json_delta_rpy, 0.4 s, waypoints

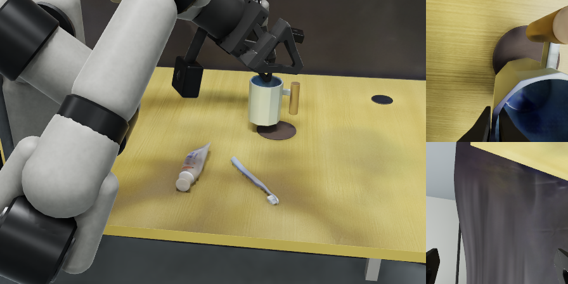R 275 -253 420, 78 0 -63, 0 100 -1, 89. L 560 278 127, 23 -11 -97, -43 -90 0, 6. Camera -72 -852 685, 34 80 -50, 92 -39 0

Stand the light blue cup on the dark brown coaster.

{"left": {"position": {"x": 20.5, "y": -23.9, "z": -19.8}, "rotation": {"roll": 0.0, "pitch": 0.0, "yaw": 1.0}, "grip": 0.00}}
